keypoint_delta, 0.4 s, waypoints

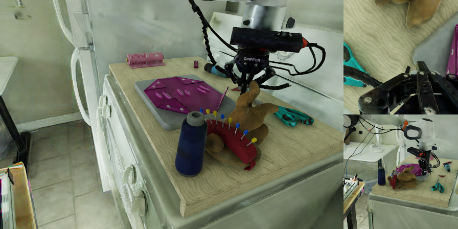R 208 233 497, 0 100 -1, -95 0 32, 0. Camera 348, 2 53 85, 100 -5 0

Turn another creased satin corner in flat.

R423497519504501503495500505
